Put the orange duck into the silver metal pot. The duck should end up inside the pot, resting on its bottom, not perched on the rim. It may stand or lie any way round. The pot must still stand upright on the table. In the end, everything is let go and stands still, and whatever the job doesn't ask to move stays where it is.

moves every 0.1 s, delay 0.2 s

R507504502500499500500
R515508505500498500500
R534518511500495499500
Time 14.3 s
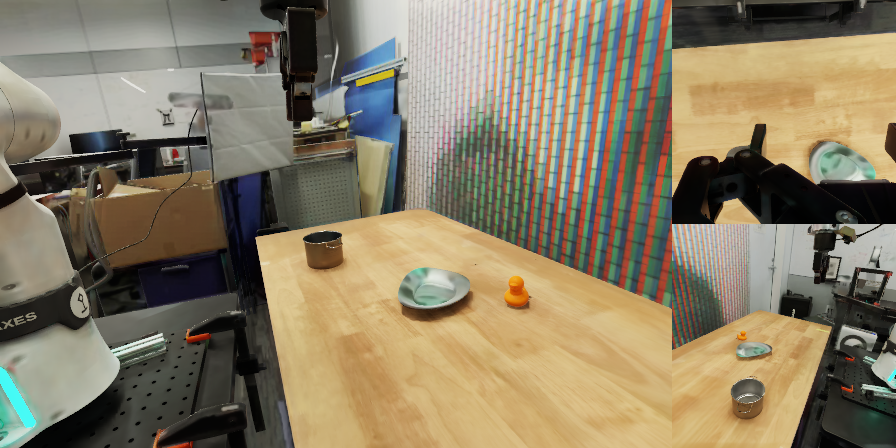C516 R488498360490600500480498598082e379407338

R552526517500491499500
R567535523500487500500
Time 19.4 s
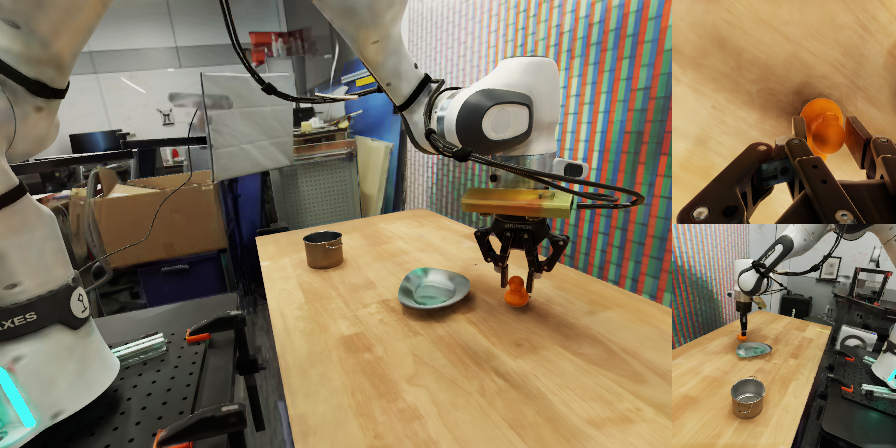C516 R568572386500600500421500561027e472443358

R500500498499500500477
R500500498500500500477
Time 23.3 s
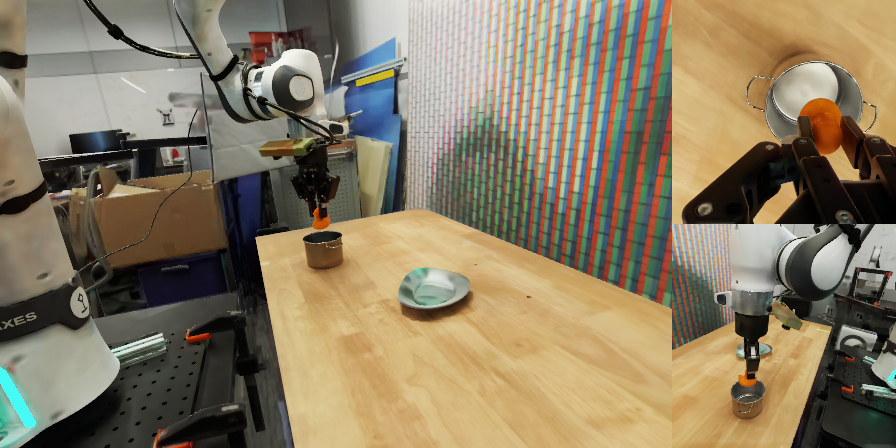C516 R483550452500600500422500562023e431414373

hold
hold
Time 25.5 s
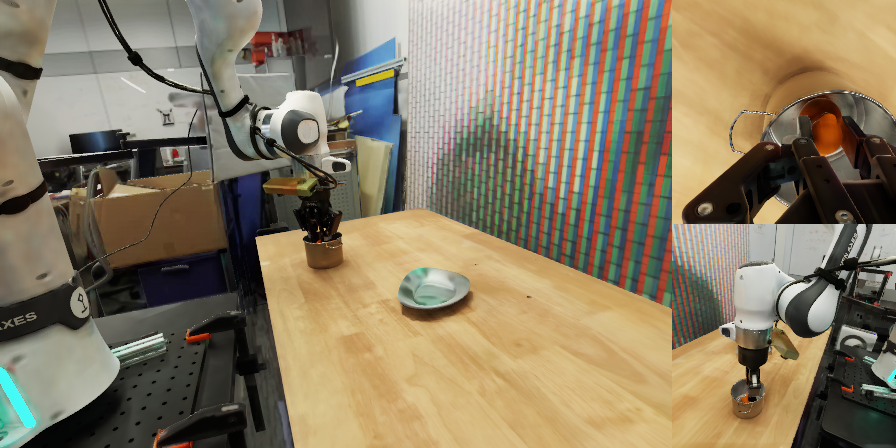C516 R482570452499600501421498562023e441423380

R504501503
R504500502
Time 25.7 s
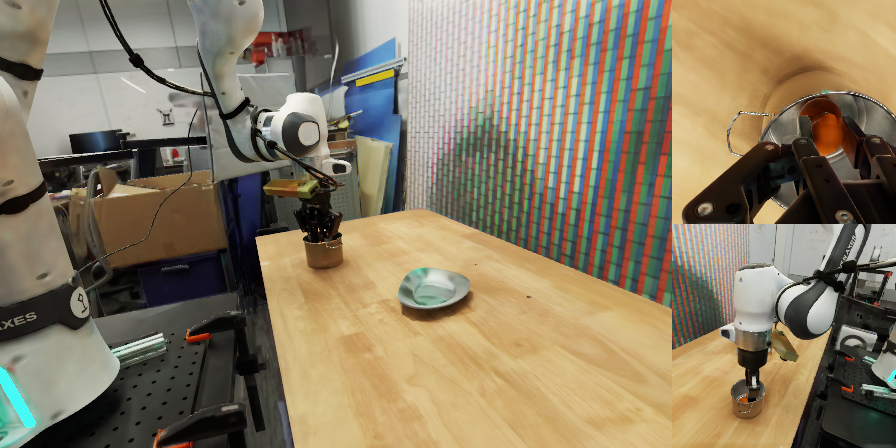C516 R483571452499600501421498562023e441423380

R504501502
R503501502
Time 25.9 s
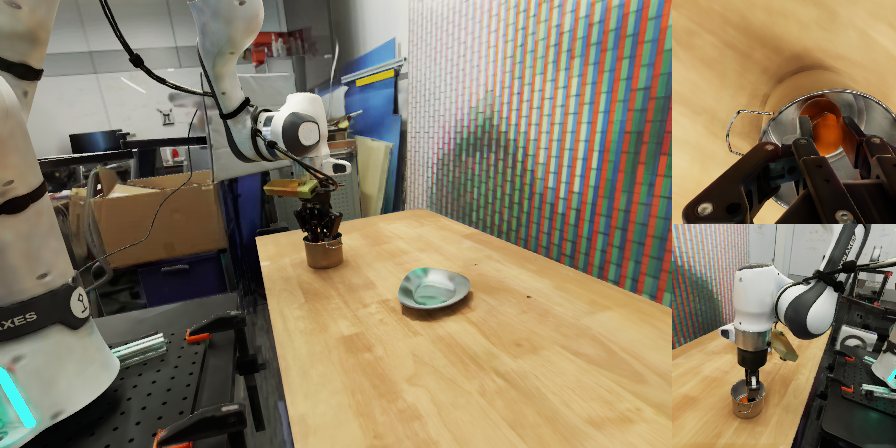C516 R483570452499600501421498562023e441423381

R501501501
hold
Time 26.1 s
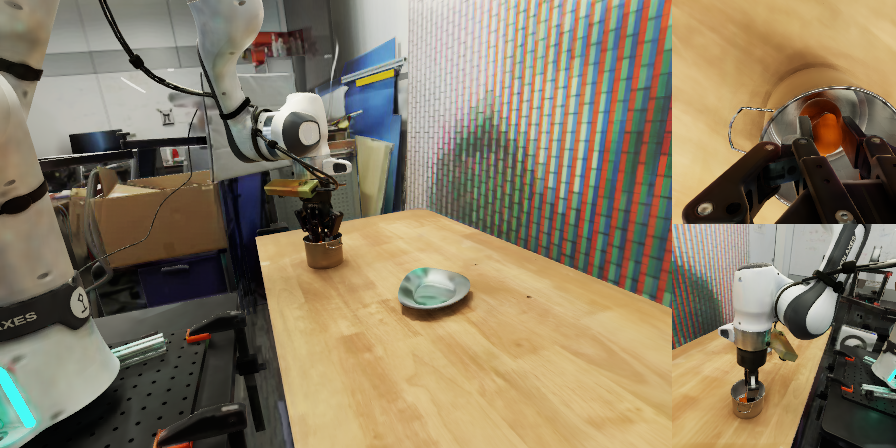C516 R483570453500600501421499562023e441423381

hold
hold
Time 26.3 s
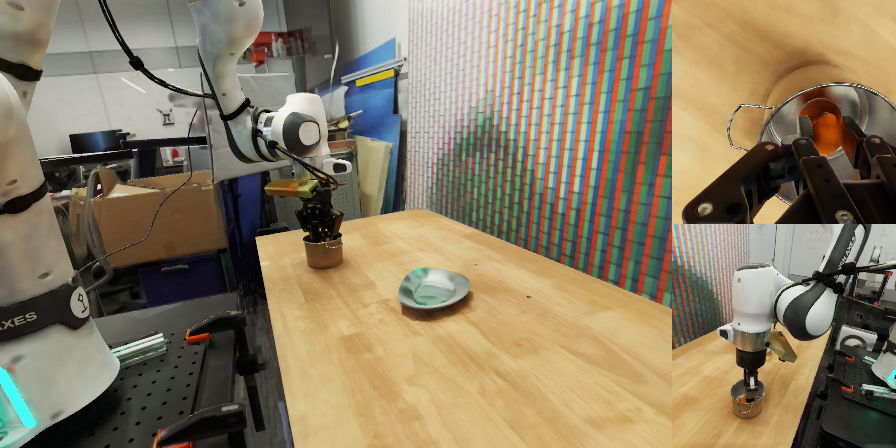C516 R483571453500600501421500562023e441424382

hold
R500499499499500500514
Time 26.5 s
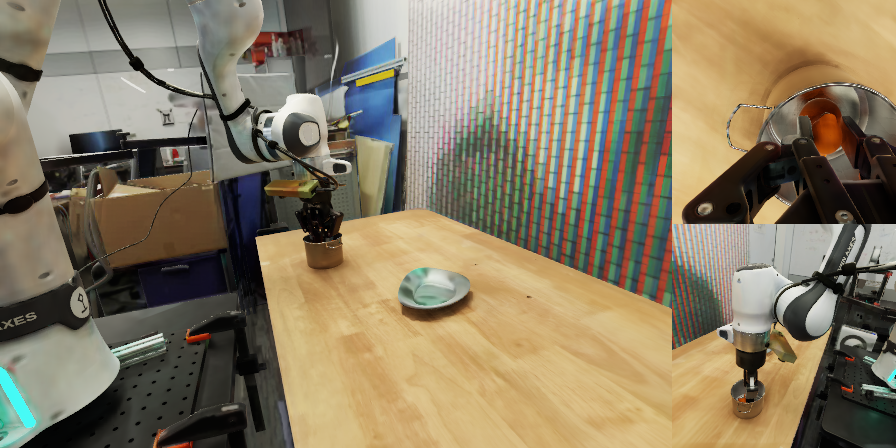C516 R483571453500600501422500562023e441424382

R500499499499500500513
R500499499499500500513
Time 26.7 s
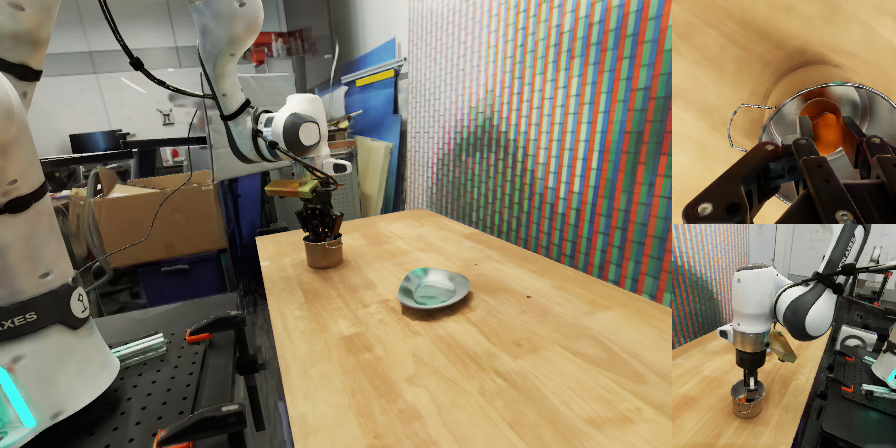C516 R484571453500600501422500562023e441424382

R499499499499500501506
R499492499
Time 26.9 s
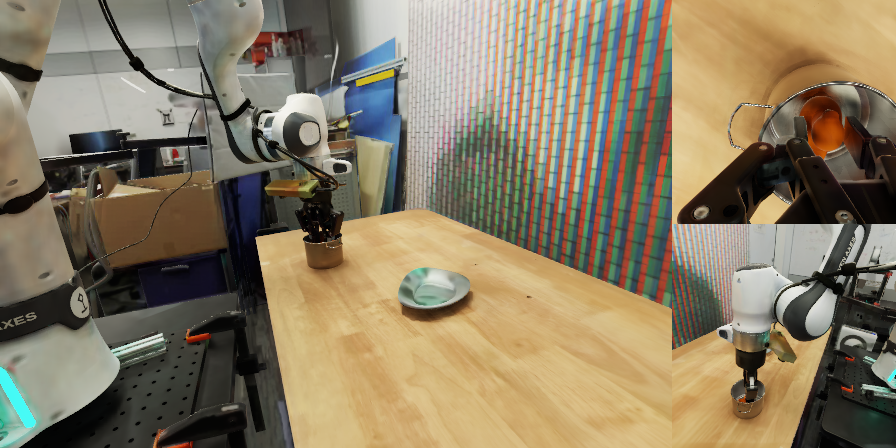C516 R484571453500600501422500562033e441424382

R499484499
R499465499
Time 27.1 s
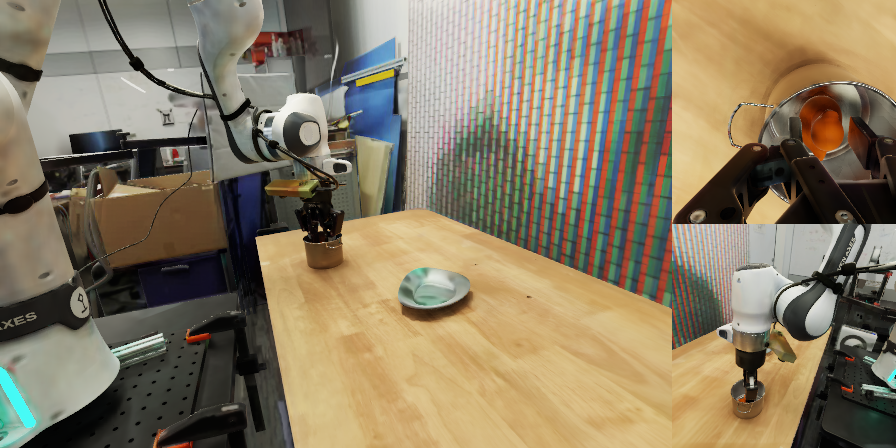C516 R484571453500600500422500562036e441424382

R498447499
R496430498
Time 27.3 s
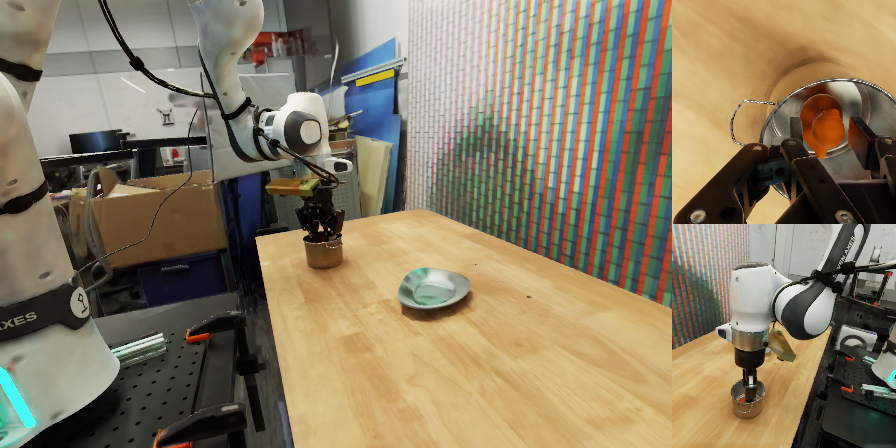C516 R484570453500600500422501562036e440423381

R494421497
R493431494501499502540
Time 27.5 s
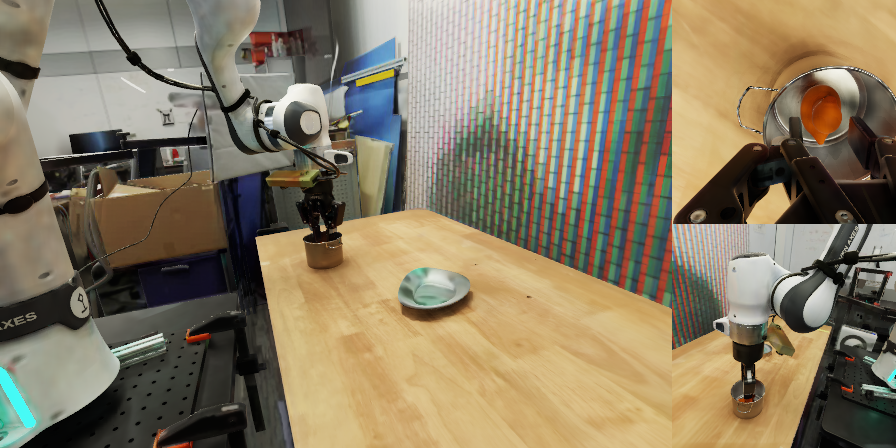C516 R485564454501600499422501562036e438421380

R493445493501498502540
R493468492501498502540
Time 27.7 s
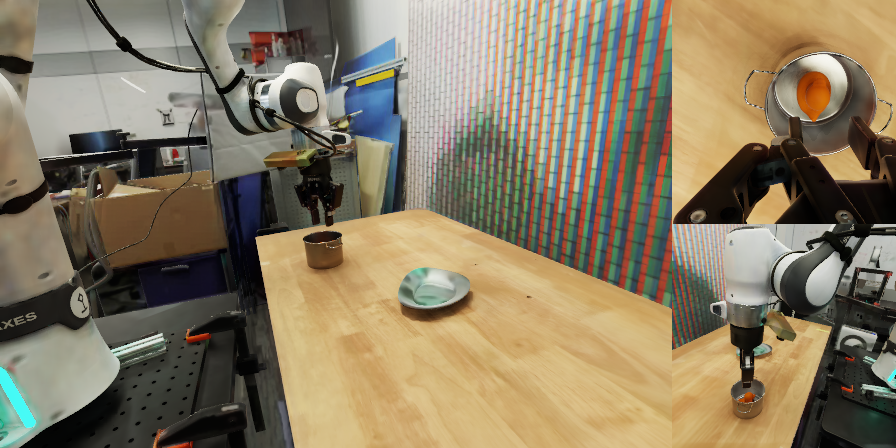C516 R485553455502600499423502563037e434417376

R493485493501498503534
R492496493501498503526
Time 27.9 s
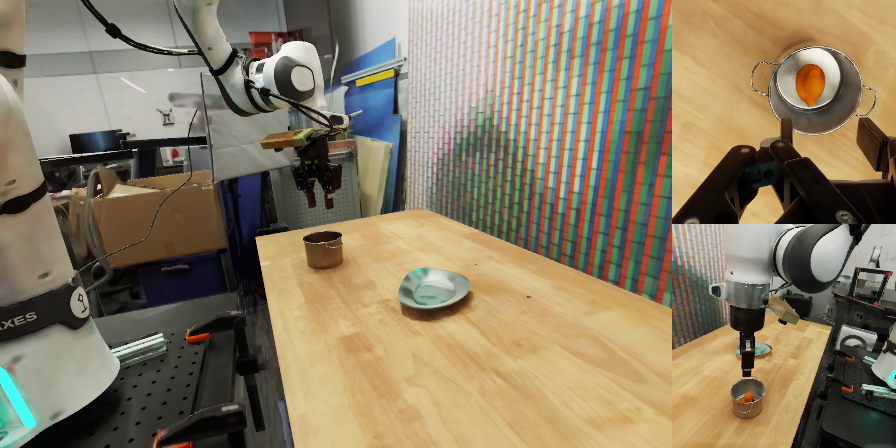C516 R485544455502600499423503564052e430414372

R492500493501498503517
R493500494501497503508
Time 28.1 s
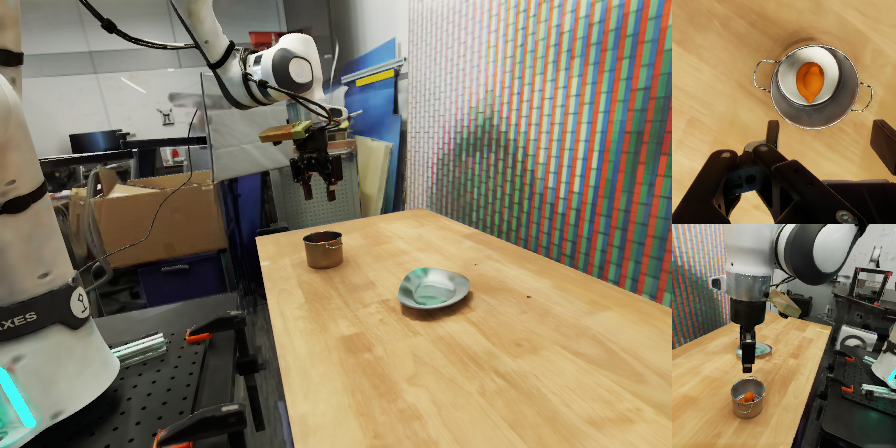C516 R485542454503600499423503564066e429413371

R493499495502497503500
R495498496502498502500
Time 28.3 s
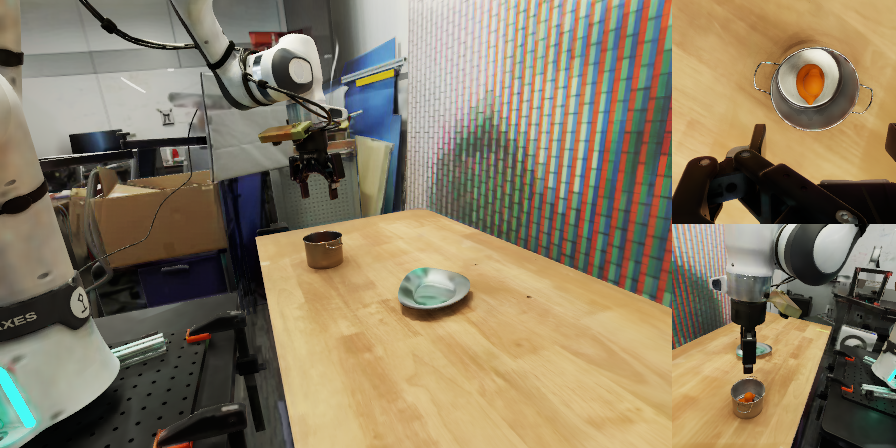C516 R485542454502600498423503564083e429413371

R497497496
R498497498
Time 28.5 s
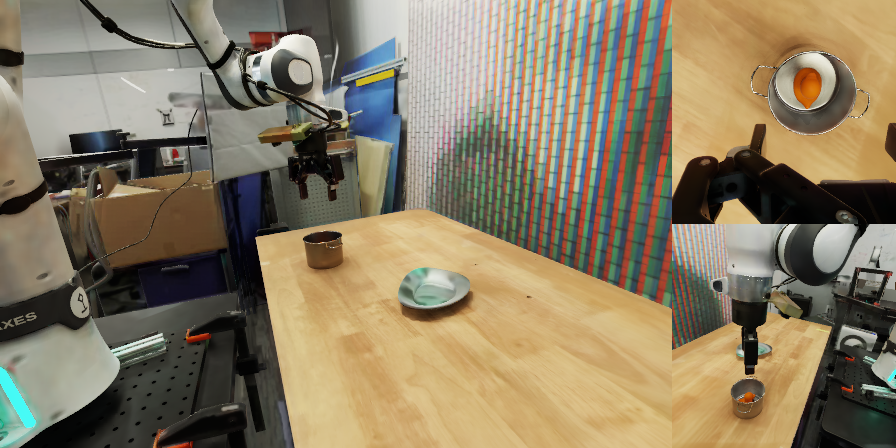C516 R484543453500600499422501563082e429413371

R499497500
hold
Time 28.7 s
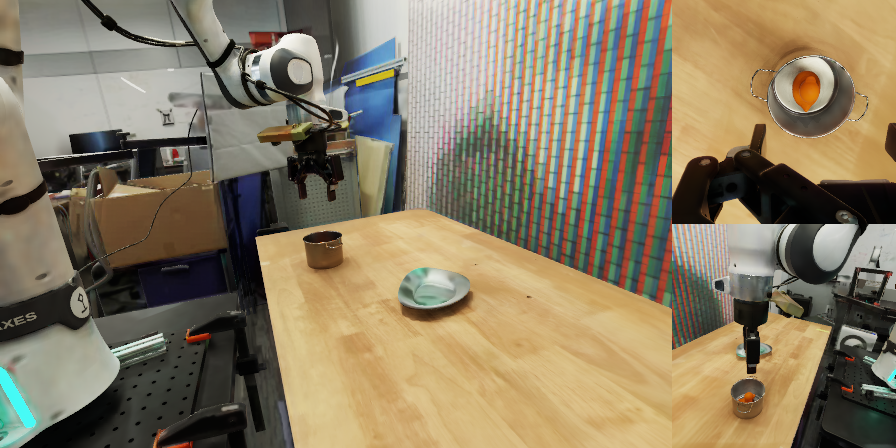C516 R484542453500600499422500562082e429412370

hold
R501502502
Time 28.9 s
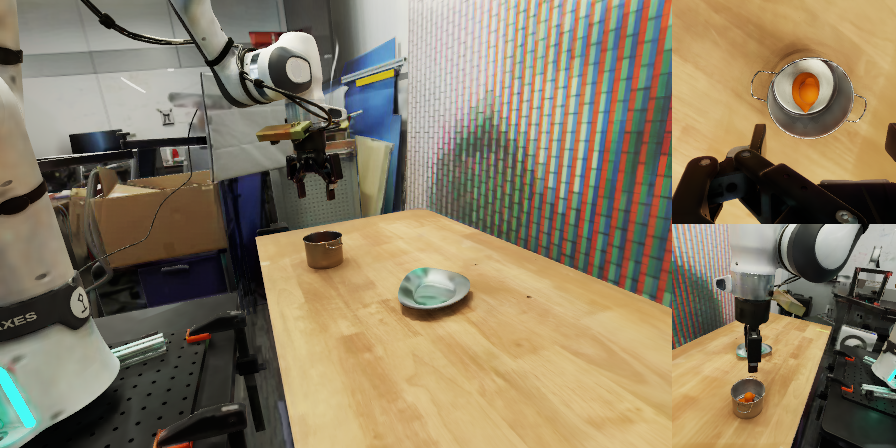C516 R483542452500600500422500562082e428412370

R501502502
R501502502
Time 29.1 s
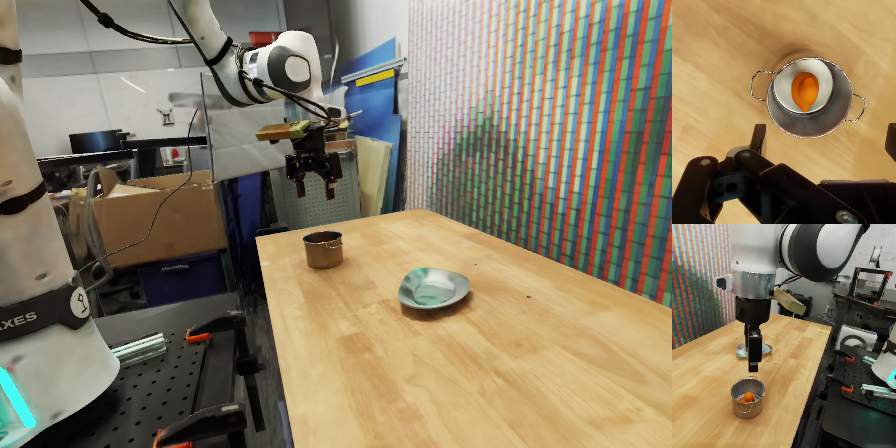C516 R483541452500600500421500562082e428412369

R501502501
R501501501
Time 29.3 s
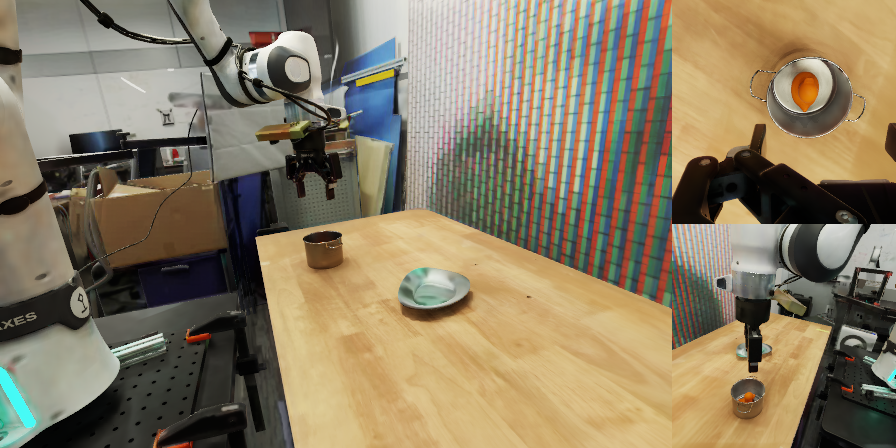C516 R483542452500600500421500562082e428412369

R501501501
R501501501
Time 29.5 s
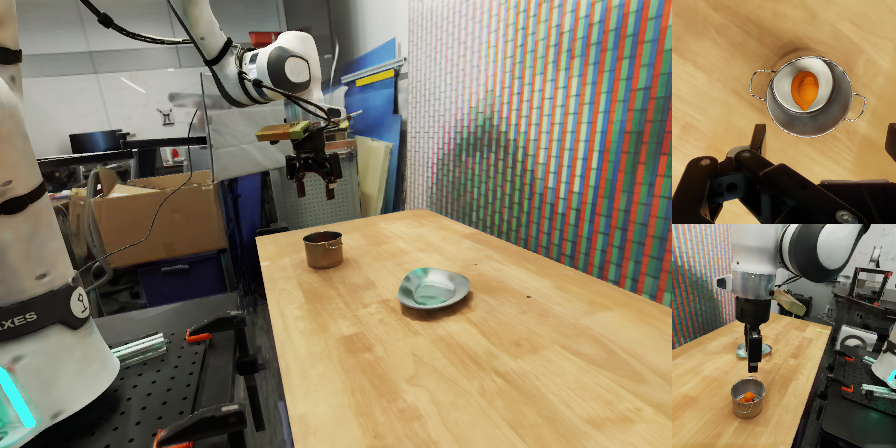C516 R483542453500600500421500562082e428412369

hold
hold
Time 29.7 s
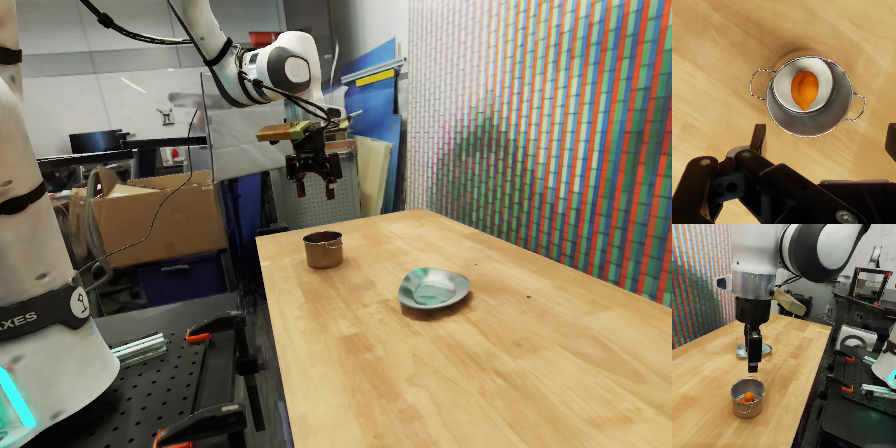C516 R483542453500600500421500562082e428412369

hold
hold
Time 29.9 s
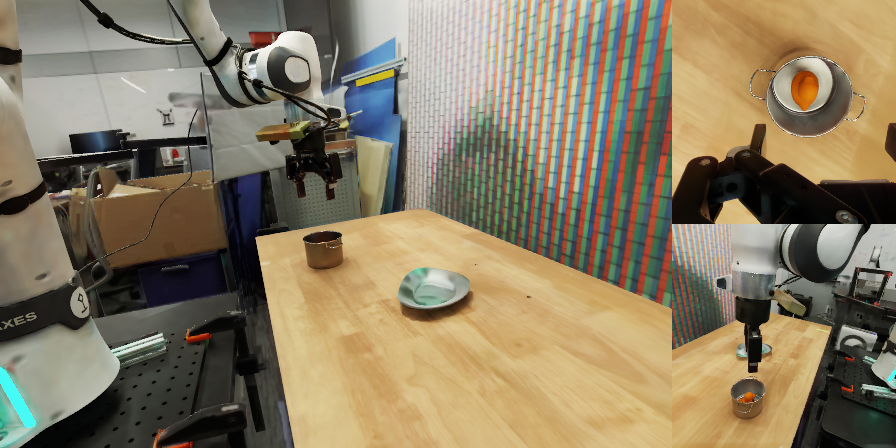C516 R483542453500600500421500562082e428412369

hold
hold
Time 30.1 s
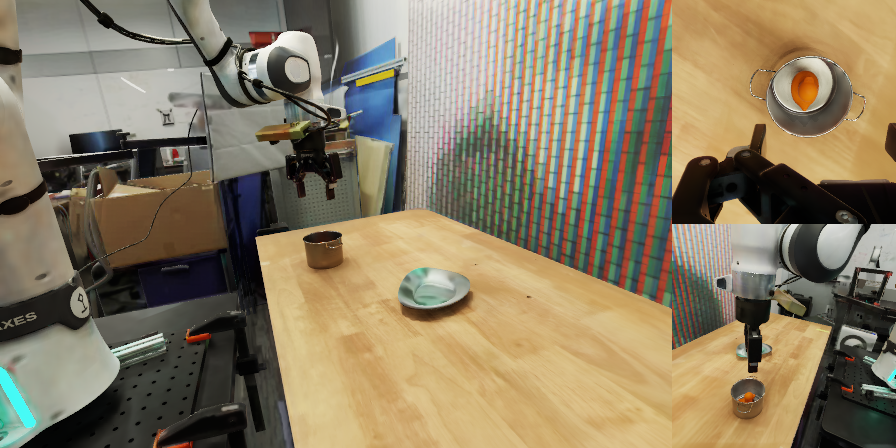C516 R483542453500600500421500562082e428412369

hold
hold
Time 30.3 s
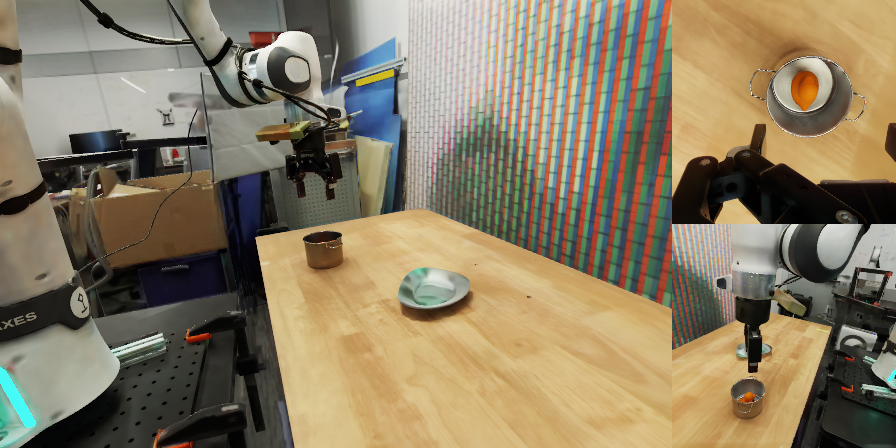C516 R483542453500600500421500562082e428412369

hold
hold
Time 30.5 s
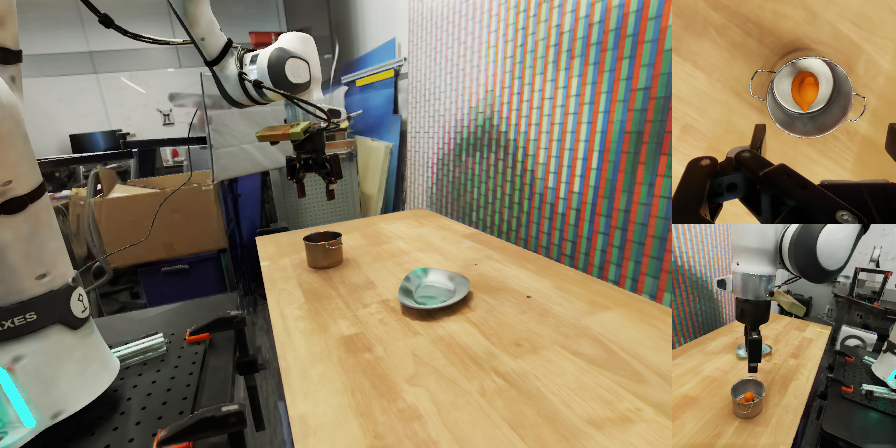C516 R483542453500600500422500562082e428412369

done
